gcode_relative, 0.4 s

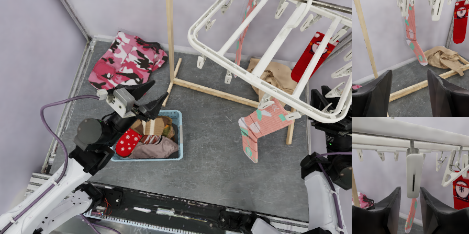R 409 -343 405, 74 43 52, 51 -86 -2, 27. L 361 87 375, 81 -55 21, -56 -83 2, 48. Camera 149 0 858, 28 5 -96, 17 -99 0

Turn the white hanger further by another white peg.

T1 G91 G1 X-73.3 Y-14.7 Z-18.2 A-3.6 B6.6 C0.3 S48.3
T2 G91 G1 X14.1 Y-50.6 Z7.0 A-0.6 B-1.7 C0.0 S47.8
